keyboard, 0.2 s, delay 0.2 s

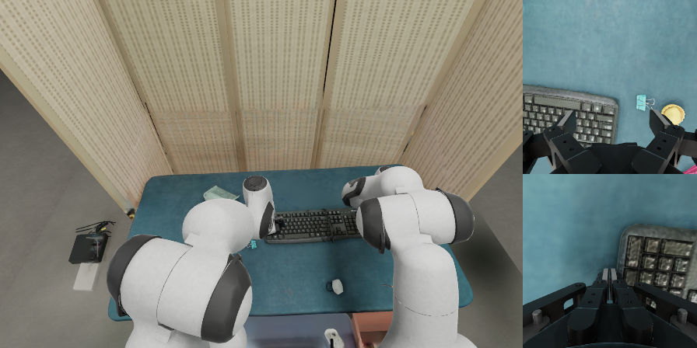R 430 1049 634, 0 100 -1, -99 0 -16, 1. L -11 924 514, 8 100 6, -98 9 -16, 85. Camera 1077, -2 75 66, 100 3 0

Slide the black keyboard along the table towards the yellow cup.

R> d4 r29 s1 x1
